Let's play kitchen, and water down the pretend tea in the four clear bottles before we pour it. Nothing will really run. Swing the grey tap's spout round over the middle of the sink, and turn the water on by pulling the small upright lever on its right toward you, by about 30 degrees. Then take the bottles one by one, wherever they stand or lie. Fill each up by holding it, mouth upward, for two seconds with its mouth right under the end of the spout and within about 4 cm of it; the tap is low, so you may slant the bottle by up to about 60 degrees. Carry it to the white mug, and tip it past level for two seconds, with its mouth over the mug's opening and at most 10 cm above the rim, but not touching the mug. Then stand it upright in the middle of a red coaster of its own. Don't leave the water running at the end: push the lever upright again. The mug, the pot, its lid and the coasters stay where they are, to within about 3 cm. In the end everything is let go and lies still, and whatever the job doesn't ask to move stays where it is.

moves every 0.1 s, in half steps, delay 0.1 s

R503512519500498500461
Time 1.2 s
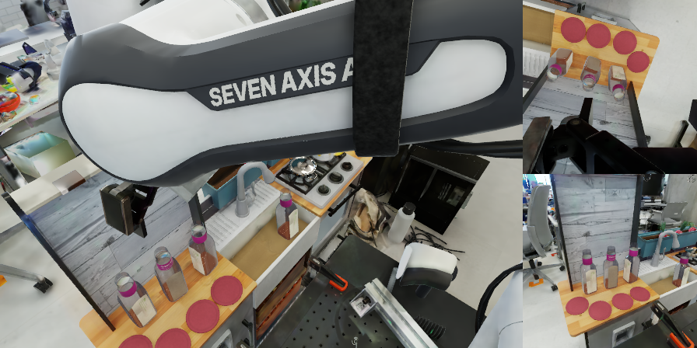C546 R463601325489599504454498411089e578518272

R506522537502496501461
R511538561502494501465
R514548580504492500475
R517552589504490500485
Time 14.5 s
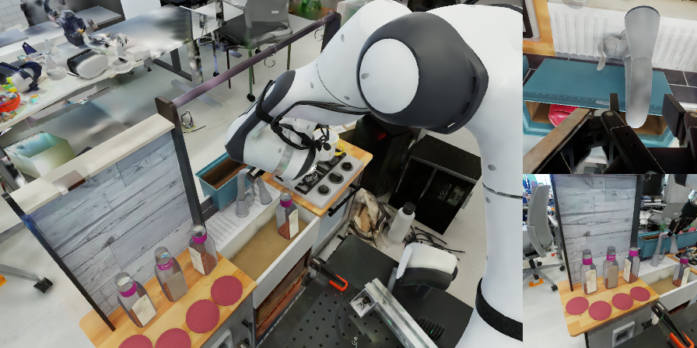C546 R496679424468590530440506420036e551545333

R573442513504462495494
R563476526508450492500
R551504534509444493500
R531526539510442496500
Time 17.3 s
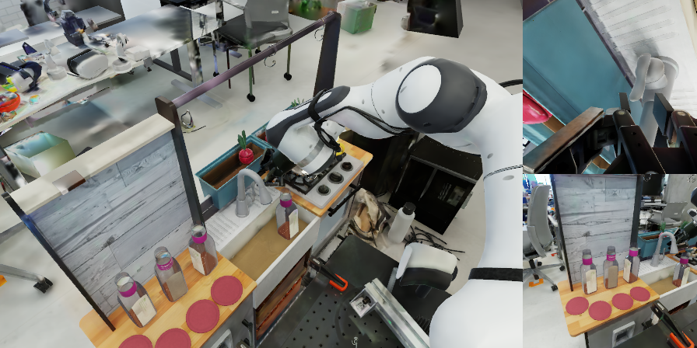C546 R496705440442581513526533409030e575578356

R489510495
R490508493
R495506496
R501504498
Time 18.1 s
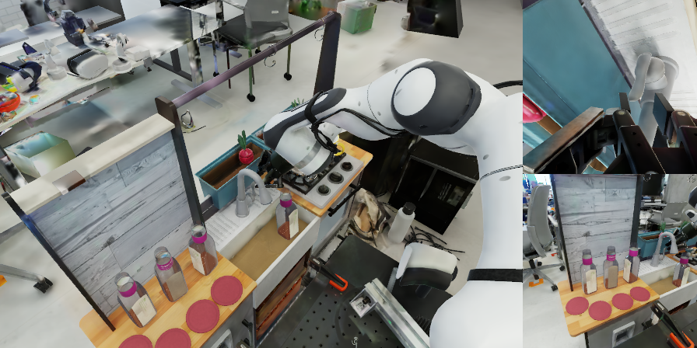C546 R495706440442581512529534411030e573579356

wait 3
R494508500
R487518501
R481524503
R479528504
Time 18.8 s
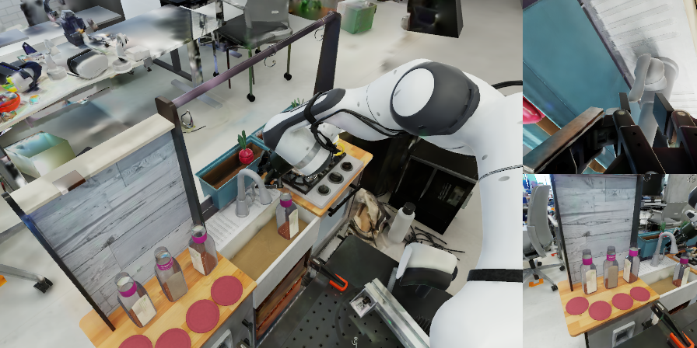C546 R494707440443581512529534411030e573580356

R492526499
R508522492
R520518489
R524514489
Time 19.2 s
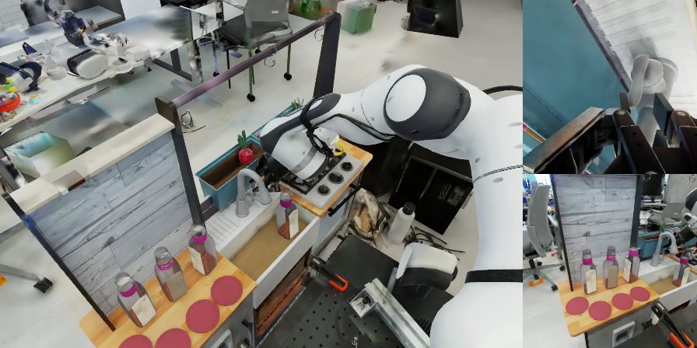C546 R493710439443581511530533411030e572582357

R523510486
R520508483
R519504480
R515502480
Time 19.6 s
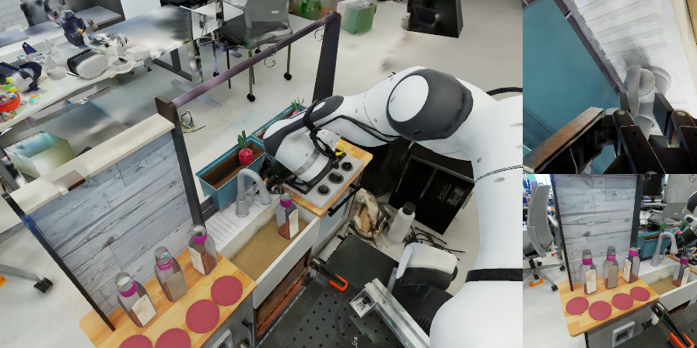C546 R496712438443582511530533410030e573582357

R516502478
R514500478
R510498481
R507496483
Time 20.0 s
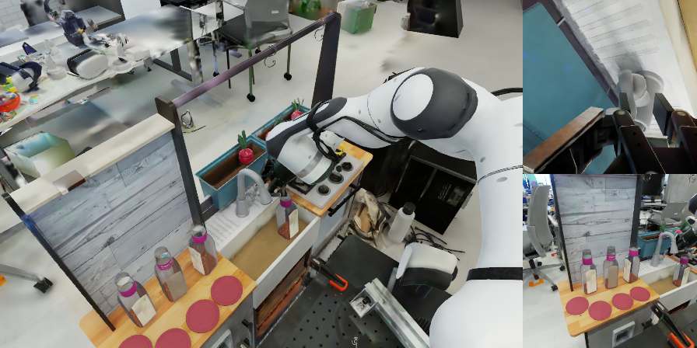C546 R498713436443582511530533410030e575582357

R504494486
R500494489
R500494489
R499496491
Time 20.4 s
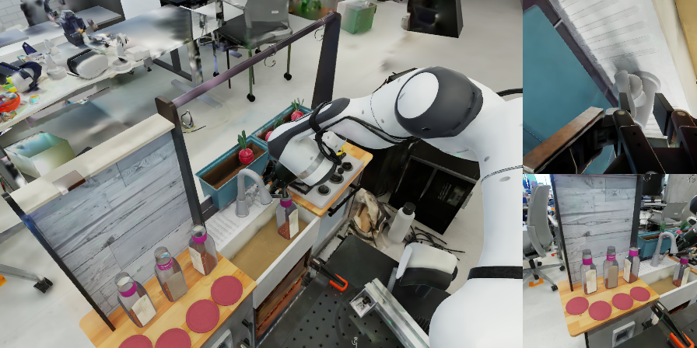C546 R499713436443581512529534410030e576582357

R499496493
hold
hold
hold
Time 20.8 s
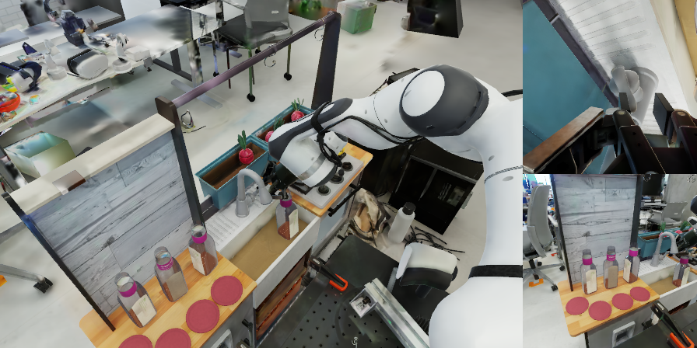C546 R498713434442581512529534410030e578582357

R503498503
R503498503
R503498503
R503498503
R503498503
R501498503
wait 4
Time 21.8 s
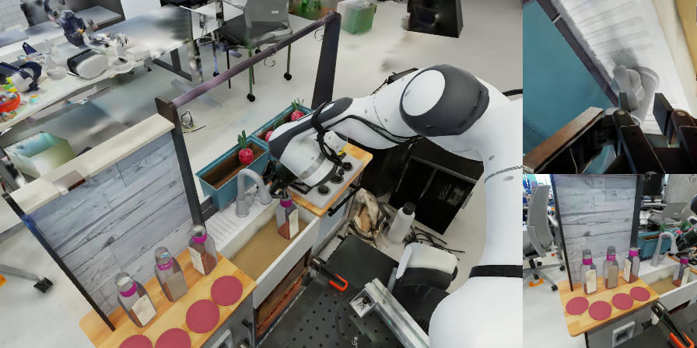C546 R498712435442581512528534410030e578581357

hold
R502492501
R501482503
R511468500
R519458495
R531448489497500501540
R539444484497500501540
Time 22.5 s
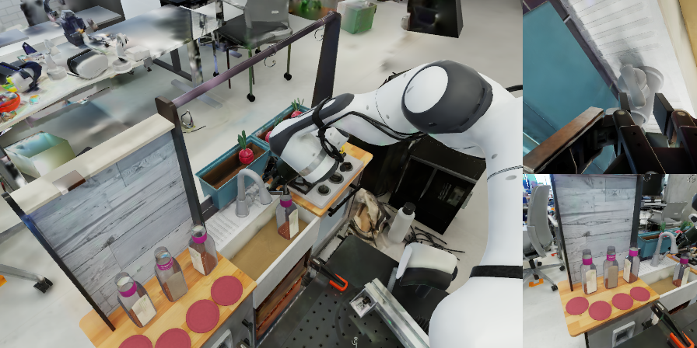C546 R500708437443581514528535411034e579578356

R546436483495500502538
R549430482494498504529
R558430481485504509520
R569432479479508513510
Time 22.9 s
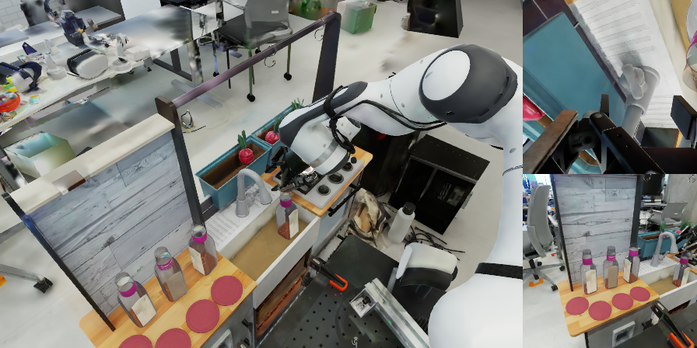C546 R508700437443581514527535410071e583571353

R559448479479510513500
R557474472471514516500
R552498465465520520500
R546524463458522523500
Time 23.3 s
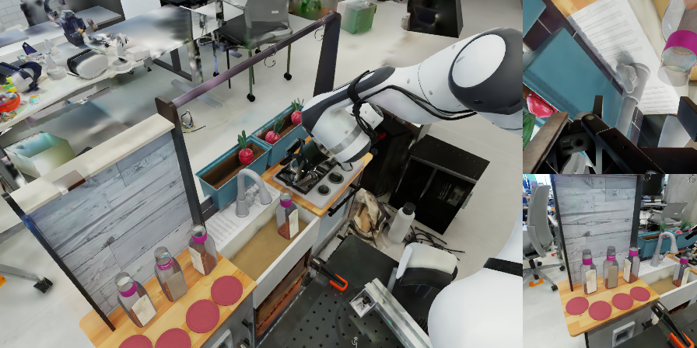C546 R519695435439579509520526405072e590566350

R542536468457524525500
R528534479467518521500
R517538490472516521500
R507536499475514518500
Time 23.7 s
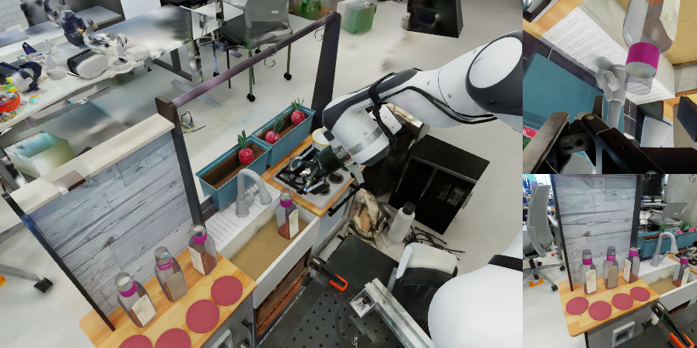C546 R526699429433574502509510401072e596568350

R503534503475514518500
R504530506478512517500
R501524509483510515500
R501520509486510513500
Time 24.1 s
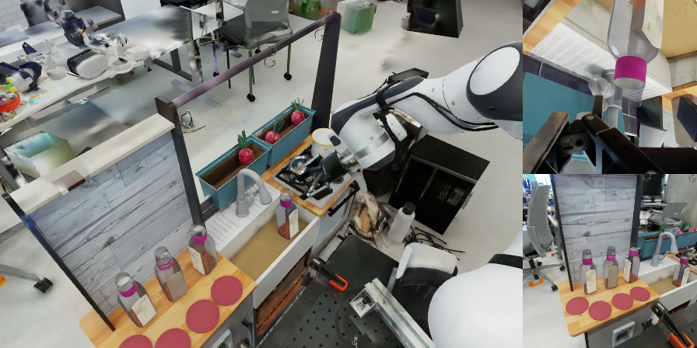C546 R528703428430571499504502400072e598572351

R501520509486508512500
R501520509486508512500
R501520507486508512500
R501518509486508512500
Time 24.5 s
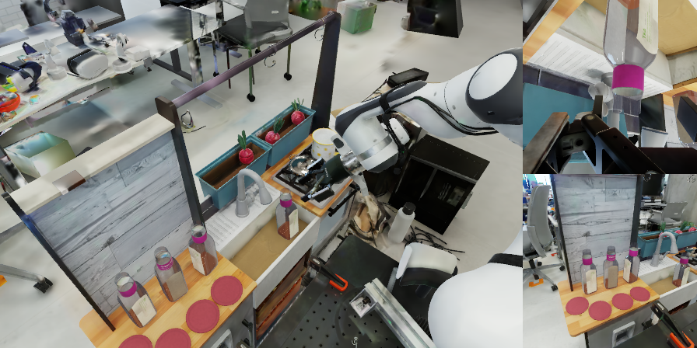C546 R529705428427569497500496400072e600575351

R499514508489506511500
R496510509493504510500
R493508510494502508500
R492506510497502507500
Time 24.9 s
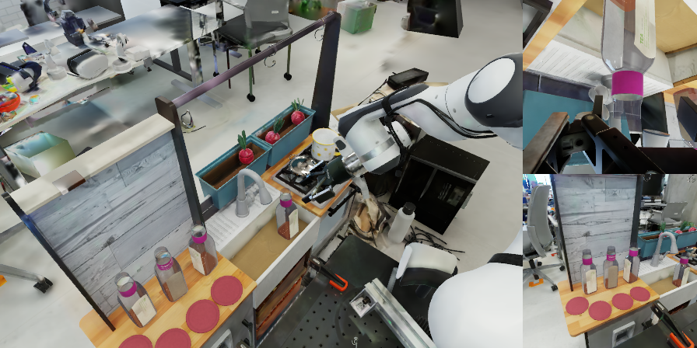C546 R530706428426567497498493400072e600577351

R492504510497502507500
R492504508498502506500
R492504508498502506500
R495504507
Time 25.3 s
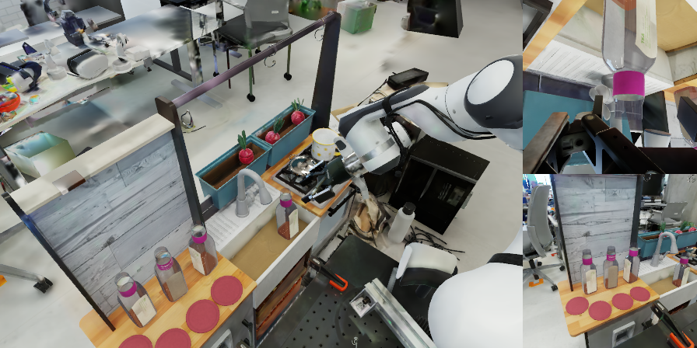C546 R530707428425566496498493400072e601578352

R496502505
hold
hold
hold
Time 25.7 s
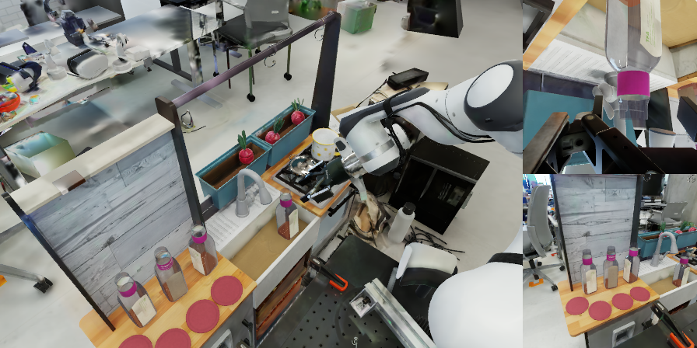C546 R529707429424564497497492400072e601580352

R502498496
R502500494
R502500494
R504500495
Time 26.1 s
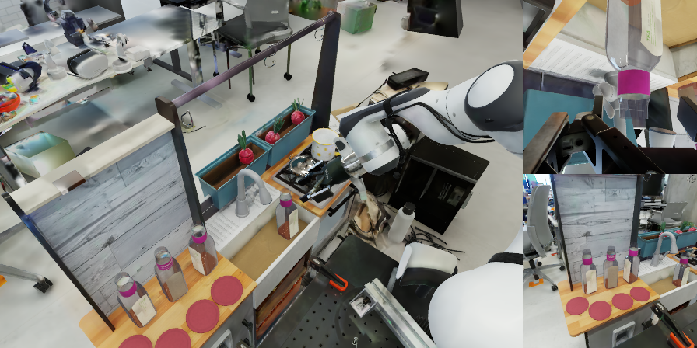C546 R529707429424565497498492400072e601580352

R502500496
R502498496
R502498496
R502498496
R502498496
R502498496
R502498496
R502498496
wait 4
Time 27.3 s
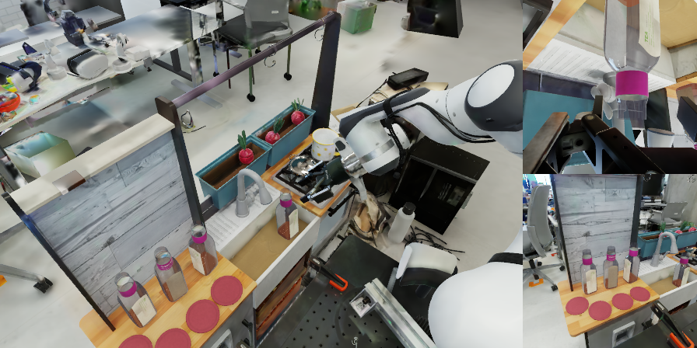C546 R529707429424565496498492400072e601580352

hold
hold
hold
hold
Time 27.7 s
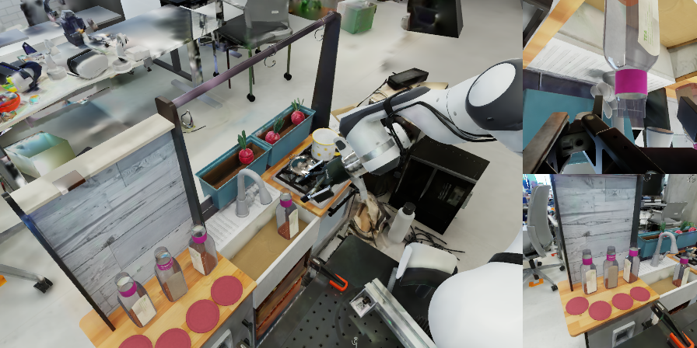C546 R529707428424565496498492400072e601580352

hold
R484518502499500502500
R467532501
R445550501
R429566503498500504500
R423572509
R424570516
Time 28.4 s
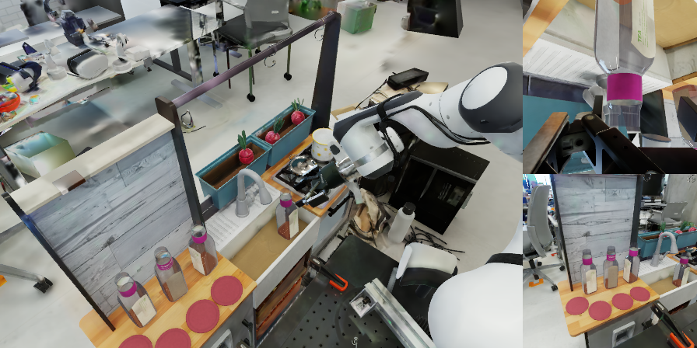C546 R522711425424565494500490400072e599583353

R446556521
R466538525
R482524527503504503500
R491516527503504503500
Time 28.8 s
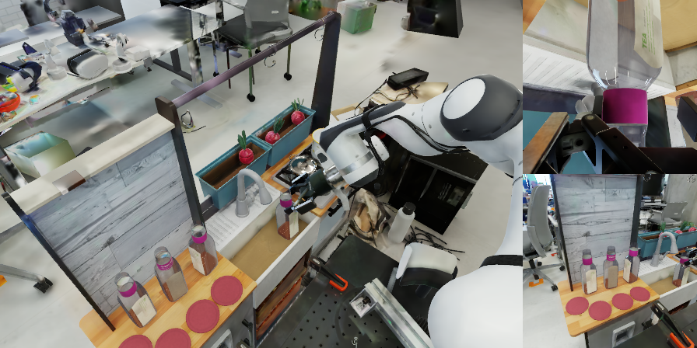C546 R517717425424565493500490400072e596588355

R492514525
R490514518501504503460
R490512509501502503460
R490508504502500501460
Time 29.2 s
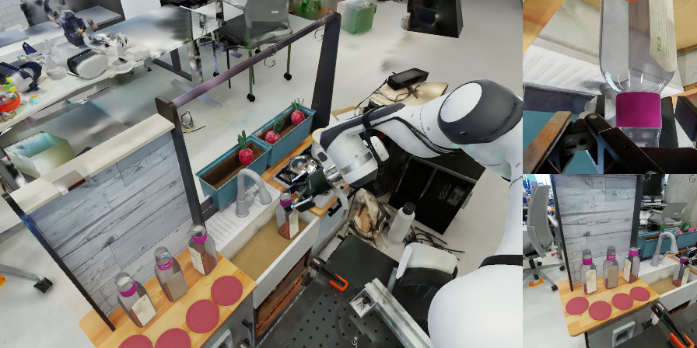C546 R517718428423564495499491400063e596590356

R493504501500500500460
R497498501501500498460
R506504496501500498460
R509504495501500498460
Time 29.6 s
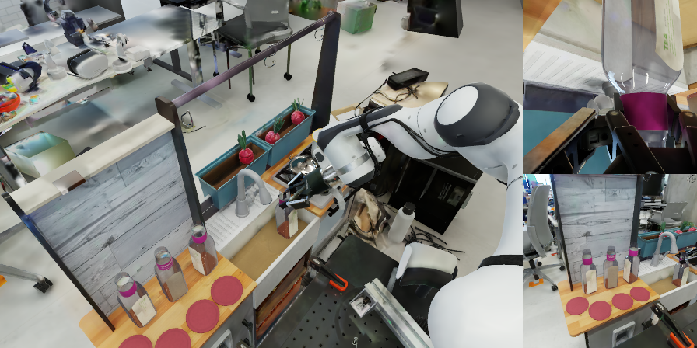C546 R514718429423563496499491400040e595591356

R509504495501500498460
R509504495
R509504495
R509504495
R509504495
R509480495
R509454495
R509440493
R505424493
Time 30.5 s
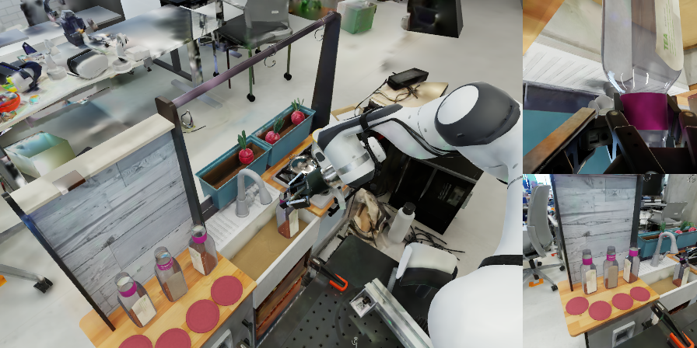C546 R516717429423564497498492400040e595590356

R499430491
R492440492
R487452490
R485462489496500505490
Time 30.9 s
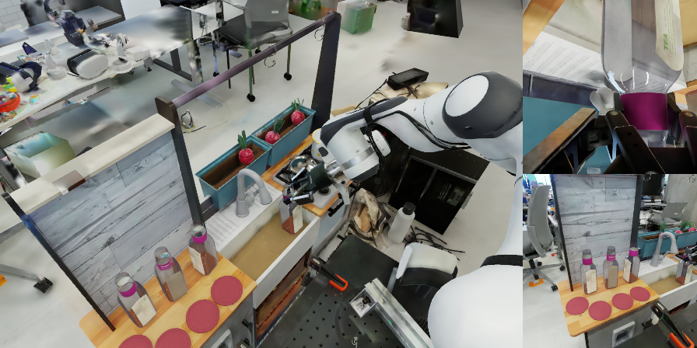C546 R517713429424565497498493400040e596585355

R486466492496500505490
R487466495496500505490
R488468497
R491472496
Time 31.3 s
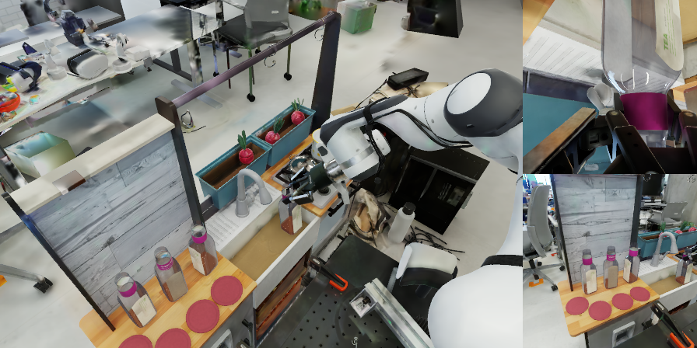C546 R516711428424565497498493400040e596584355

R495482496
R498492495
hold
R500504500
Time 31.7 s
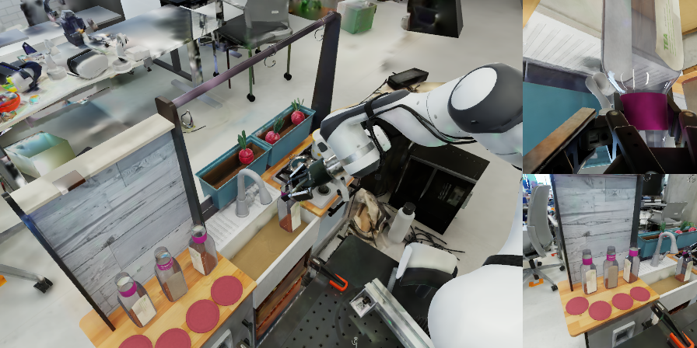C546 R516708428423564496499491400040e596582354

R499504502
R498504504
R498504504
R498504504
R498504504
R498504504
R498504504
R498504504
R498504504
R498504504
R498504504
R498504504
R498504504
R498504504
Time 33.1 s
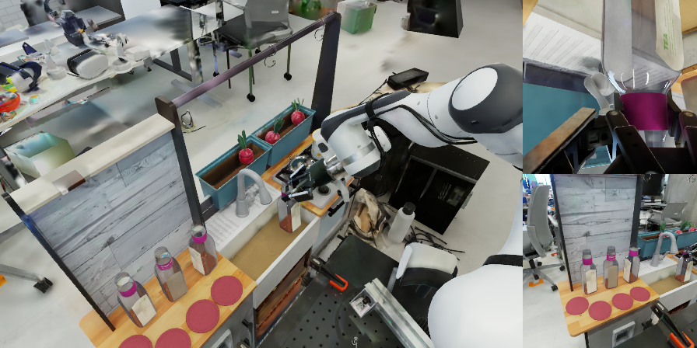C546 R516708428423564496498491400040e596582354

hold
hold
hold
hold
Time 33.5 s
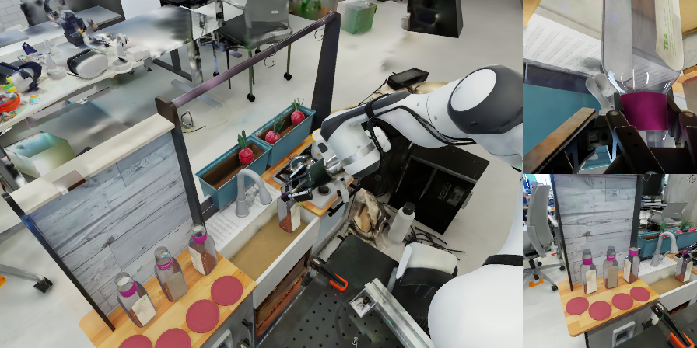C546 R516708428423563496498491400040e596583354

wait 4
R501478507497502492490
R500454515495502487490
R502430516489504476490
R505410515483506463490
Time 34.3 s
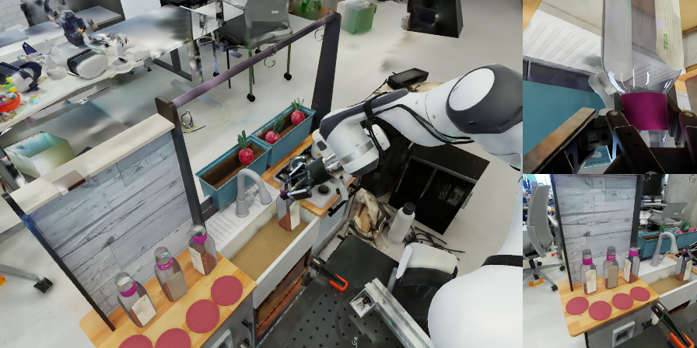C546 R515706430424565496496490401040e593580354

R519416497479506452490
R531428483479506448490
R545454460478508445490
R558480444478508445490
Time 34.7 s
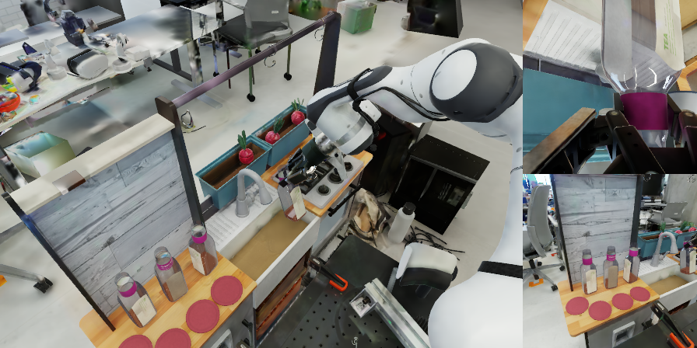C546 R515695433439579491491482402040e583569352

R565510432478510443490
R566530426480512444490
R556552424483512447490
R545564424485512448490
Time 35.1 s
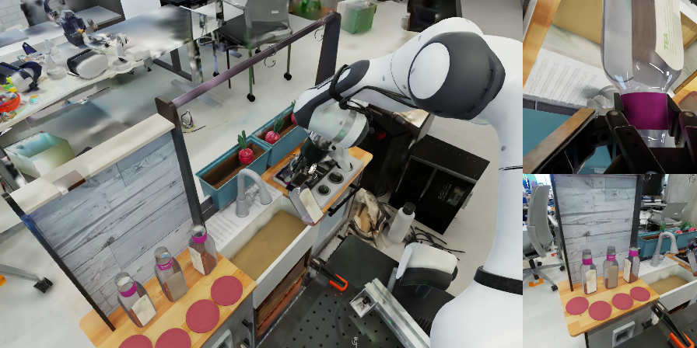C546 R522699425460590484482476405040e573562349

R534552440490510461490
R509554447494510463490
R493554456498510464490
R484558461501510466490
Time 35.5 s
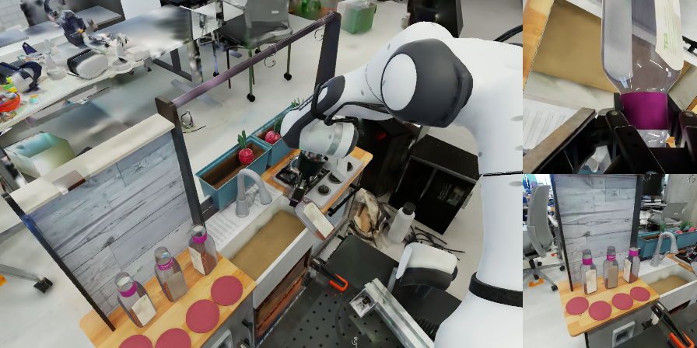C546 R524706418475595480475474407040e564563349

R470552468503508473490
R468542478504506480490
R473530487504506484490
R480522496505506487490
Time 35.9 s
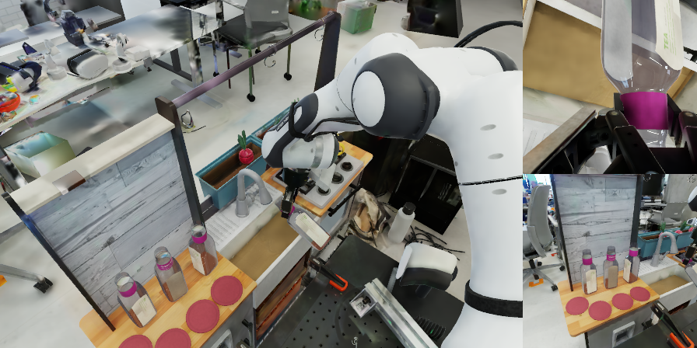C546 R517713412487597480470476408040e555565348

R490516502506506492490
R493514506505504493490
R494514504505504493490
R494514504505504493490
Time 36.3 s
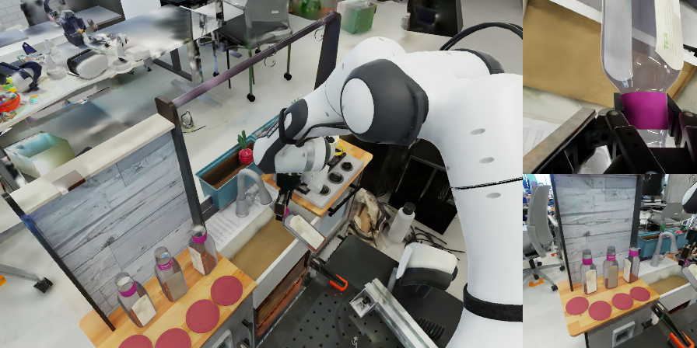C546 R514713411489597481468478408040e551566347

R490516502505504493490
R487516501505504493490
R490516502505502493490
R496514505504502495490
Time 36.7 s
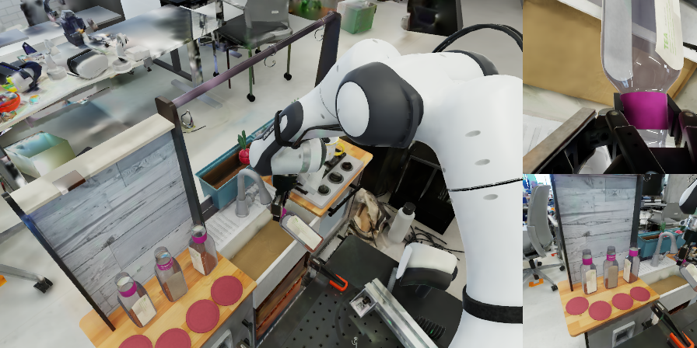C546 R511714411490598481468479408040e550566347

R502512505504502495490
R504510506505504498490
R506510507505504498490
R507510505503504497490
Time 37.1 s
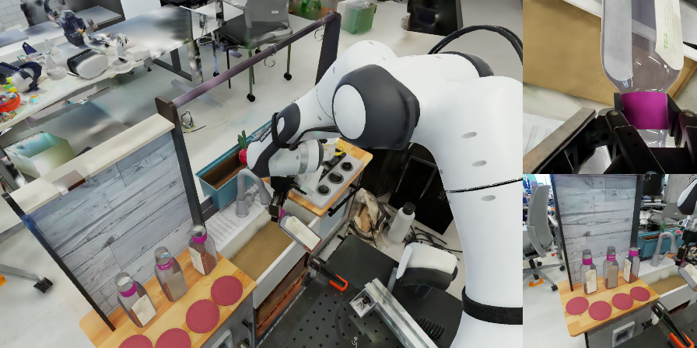C546 R511714411491598482467480408040e549567347

R506508500
R504506500
R503504499
hold
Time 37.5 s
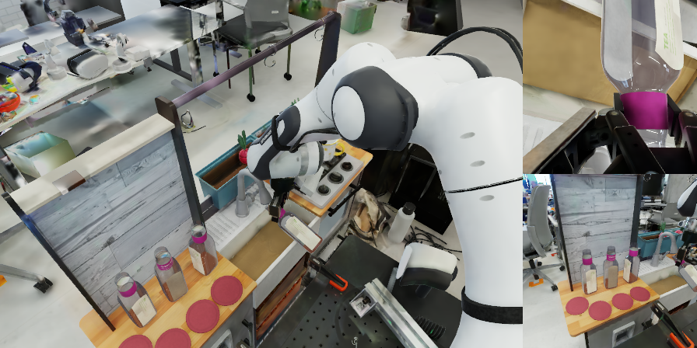C546 R511716412492598483466481408040e549567347

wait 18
R516496509501498498490
R531492520503498497490
R550486536505496493490
R566480549508496492490
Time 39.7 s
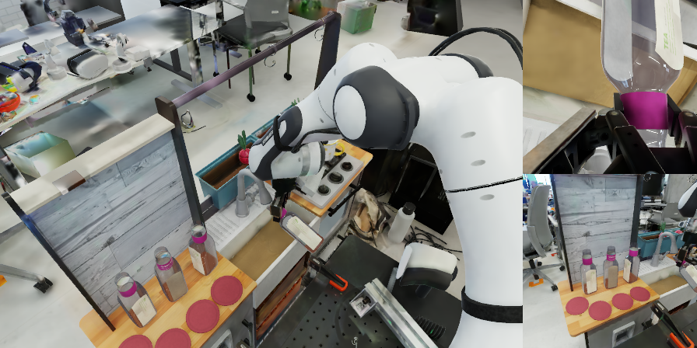C546 R514716413493598484466482408040e550567347

R573472563508494490490
R573466568508492492490
R567464567508490492490
R564462568508488492490
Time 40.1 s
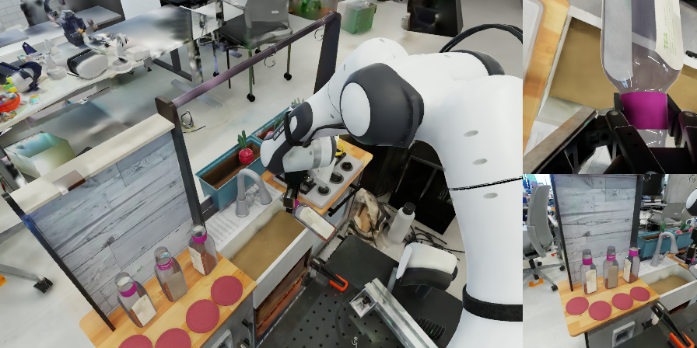C546 R524713421496599488466488407040e552567348

R563460568508488492490
R562460569508488490490
R545466554505490493490
R544466555505490493490
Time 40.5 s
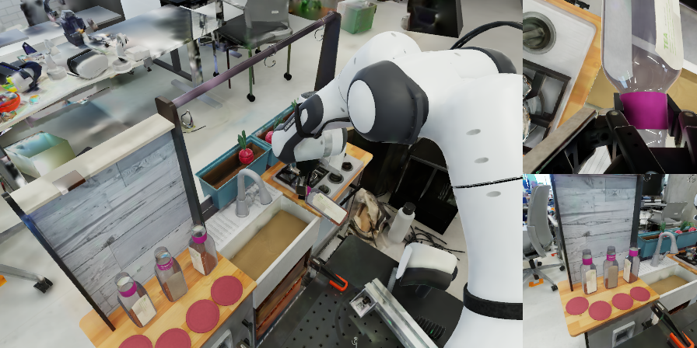C546 R534709431500600494469494405040e555566348

R544466560506488492490
R551462569508488490490
R542468559506488492490
R543468562505488493490
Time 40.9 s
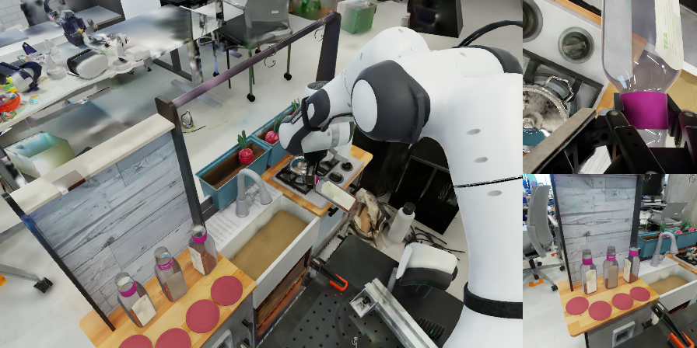C546 R541704439504600498473500404040e557566349

R544468566508488492490
R548466577510488491490
R538476564508488492490
R539478568508488492490
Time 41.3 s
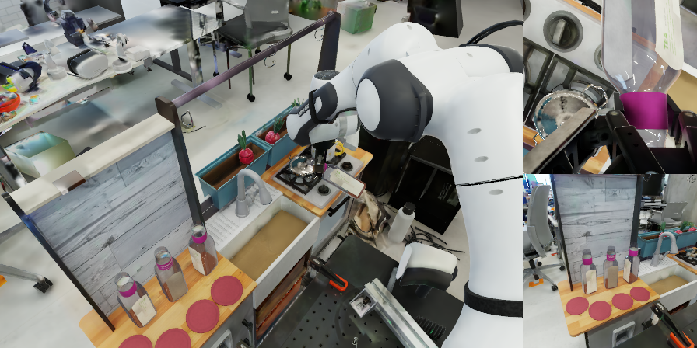C546 R548699447507600504476505403040e559566349

R539480573508486490490
R545478584511486489490
R535484571508488490490
R535484576510488491490
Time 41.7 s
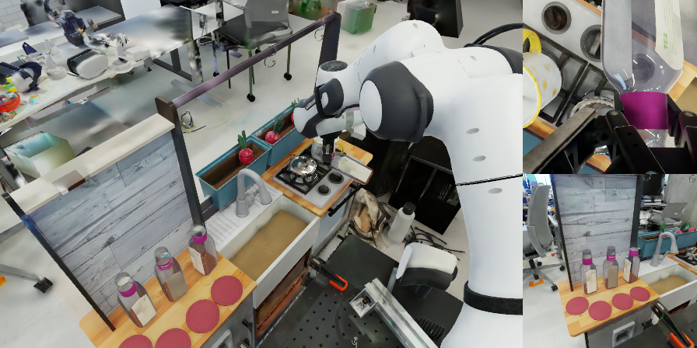C546 R555693457511599510481512403040e560567350

R535484582513486490490
R540482591514484488490
R529486580513486490490
R529490586515484489490
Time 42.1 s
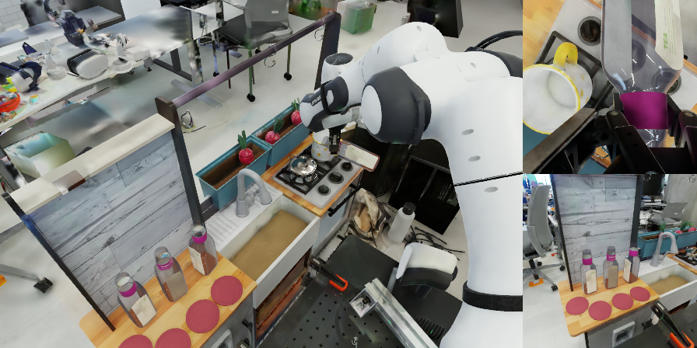C546 R562690466514598516486518403040e562570352

R528494594518480488490
R529496601519478486490
R527504611522476483490
R522512613525474482490
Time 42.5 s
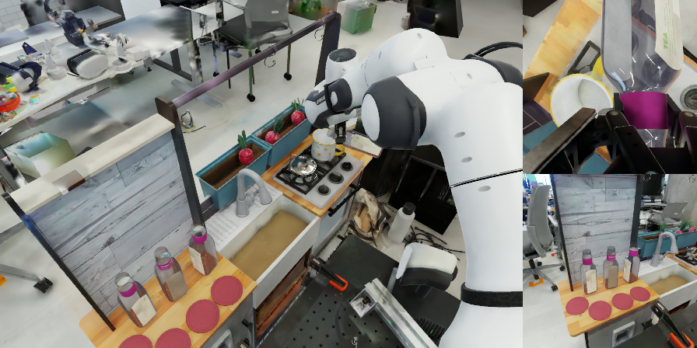C546 R567687477518595525494526404040e563576354

R512518601522474483490
R501526591522472479490
R494526582521472476490
R490520570517474479490
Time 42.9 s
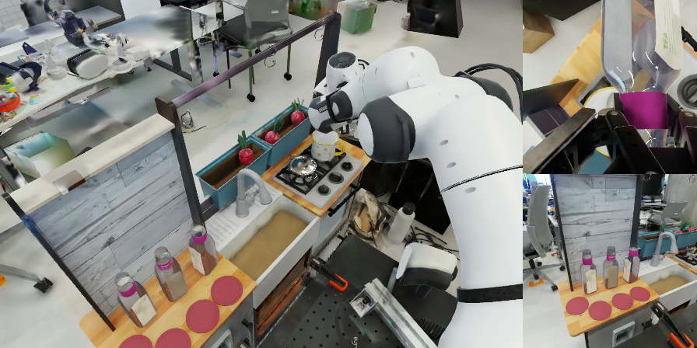C546 R571690488523591536506535407040e564585356

R483516562515474474490
R480510557515470469490
R478504547512476472490
R474500541511474470490
